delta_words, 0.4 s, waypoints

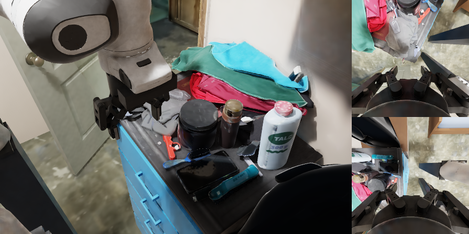R -79 438 385, 0 100 -2, -82 -1 -57, 85. L -169 497 739, -7 100 7, -53 3 -85, 70. Camera 744, 0 73 68, 100 0 0

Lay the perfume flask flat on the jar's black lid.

L right 52 down 22 near 4 tipaway 1 ccw 7 tipleft 1 open 1
